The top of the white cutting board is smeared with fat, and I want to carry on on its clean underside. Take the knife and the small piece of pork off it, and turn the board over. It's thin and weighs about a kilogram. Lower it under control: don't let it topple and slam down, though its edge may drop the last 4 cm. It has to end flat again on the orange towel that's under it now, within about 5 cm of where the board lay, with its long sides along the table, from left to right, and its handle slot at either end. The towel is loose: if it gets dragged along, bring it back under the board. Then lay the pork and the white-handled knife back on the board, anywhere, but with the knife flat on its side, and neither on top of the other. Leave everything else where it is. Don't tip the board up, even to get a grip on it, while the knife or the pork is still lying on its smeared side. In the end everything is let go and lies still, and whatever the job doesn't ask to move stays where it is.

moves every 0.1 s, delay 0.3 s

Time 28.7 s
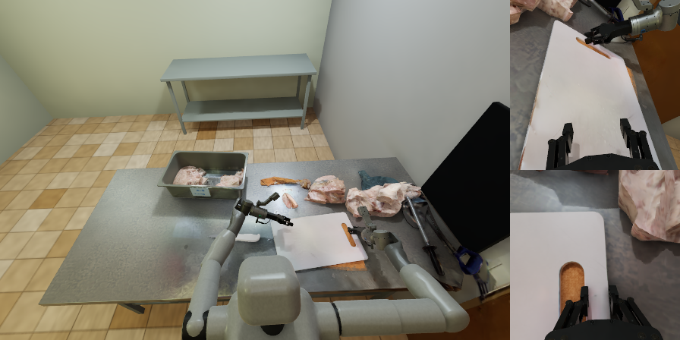C546 R623775403489577563599501516025e631690288 L537758404594531485508438422060e443733342

R500500500500492500490
R501500500500493500490
R501500500500493500490
R501500500500492500490
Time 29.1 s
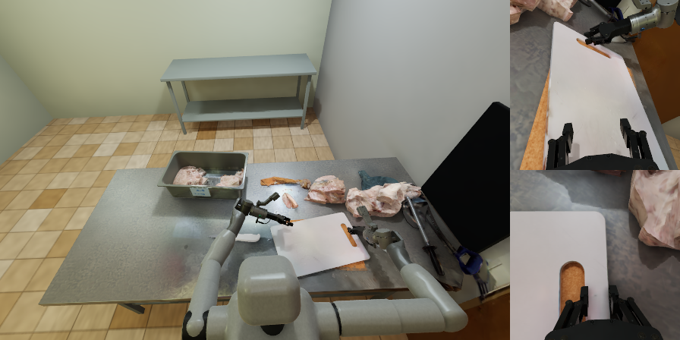C546 R622775403482577562596501527025e631692288 L537758404594531485508438422060e443733342

R502499501500493500490
R502498501499493500490
R501492500500495498490
R501486500501497497490
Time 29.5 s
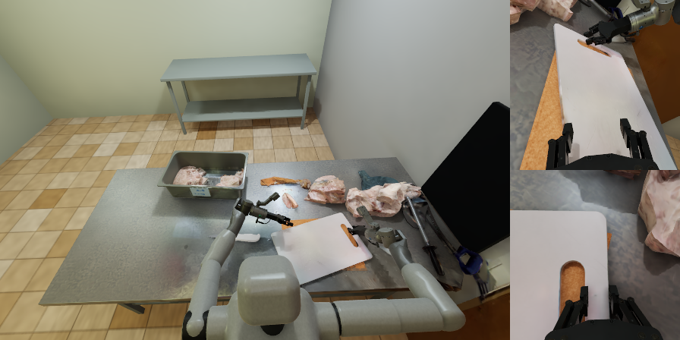C546 R622775403475576560593501537026e631693289 L537758404594531485508438422060e443733342

R499476500502499495490
R499468502503501493490
R497462502504502492490
R496461503505502492490
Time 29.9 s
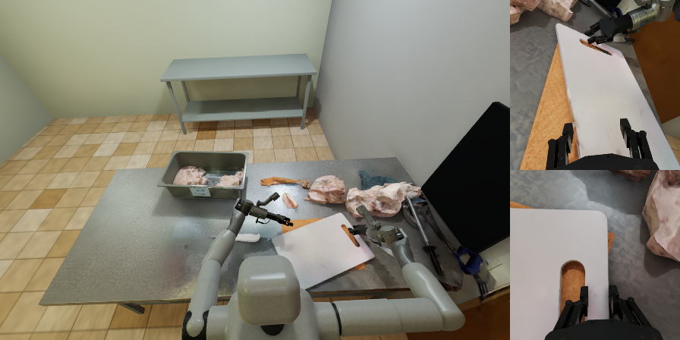C546 R622772402476578558591497541026e631691288 L537758404594531485508438422060e443733342

R495461502505502492490
R494462502504502492490
R494463502504502493490
R493463502505502493490e495479491
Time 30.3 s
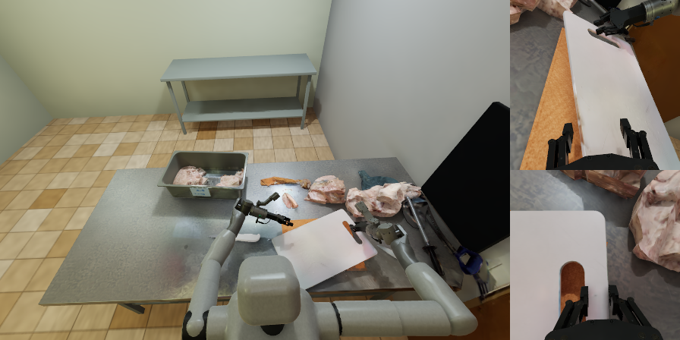C546 R621760401487577562592485537025e630682284 L537758404594531485508438422060e443733342

R495471502504501495490e496483494
R497480502503500496490
R499489502
R500492503
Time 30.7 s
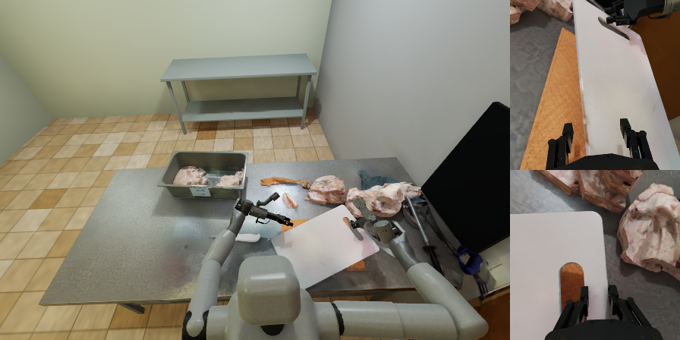C546 R618748401496575566591476533025e629676281 L537758404594531485508438422060e443733342

R501493503
R501493503
R501493503
R501493503
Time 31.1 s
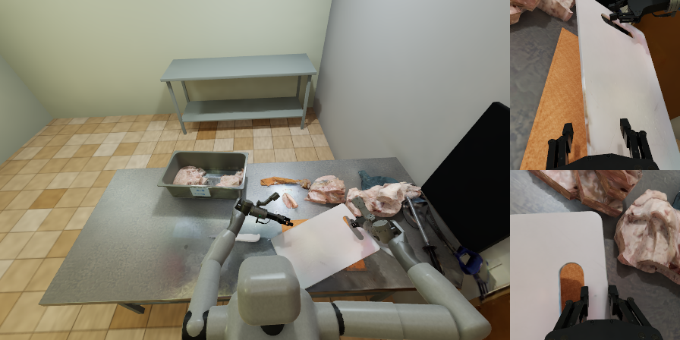C546 R618747401497575566591474533025e628674280 L537758404594531485508438422060e443733342

R501494503
R501496502
R502498501
R502498501
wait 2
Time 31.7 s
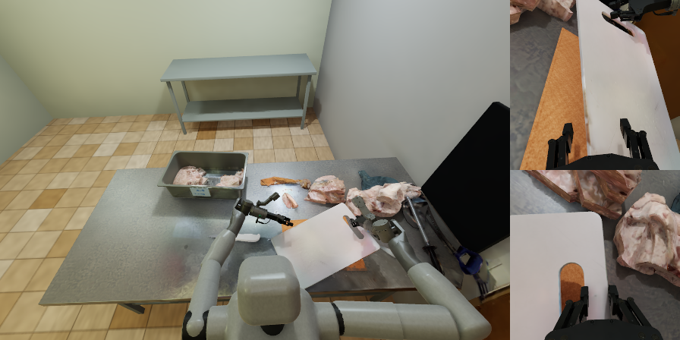C546 R618746401497574567591474533025e628674280 L537758404594531485508438422060e443733342

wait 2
L500502498
L501503495
L504508490499500499500
L506511487
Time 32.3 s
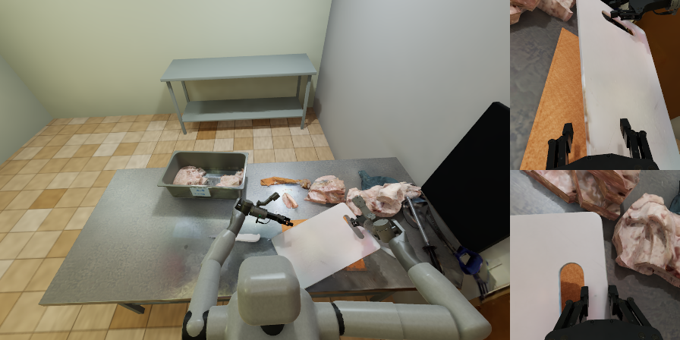C546 R618746401497574567591474533025e628674280 L537758404594531485508438422060e443734342

L507514486498500499500e493508494
L509515486497500499500e494506495
R500501500 L508519485497501500500
L509515484495502499500
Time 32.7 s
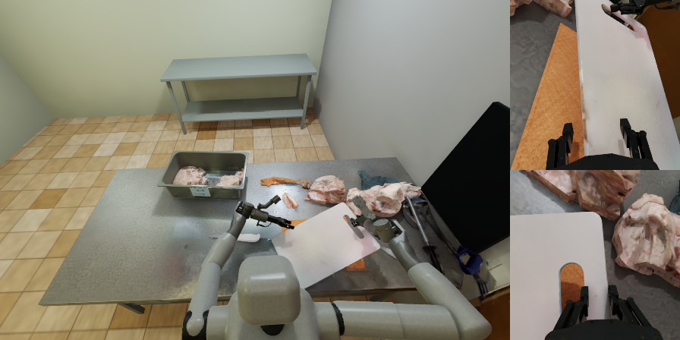C546 R618746401497574567591474533025e628674280 L540761400595529485507437423060e442737340

R499500500501499501490 L506504487490503497500
L503496490487504496500
R500499498505499504490 L499484494489503499500
R500498497510499508490 L498474494491502501500e492487509
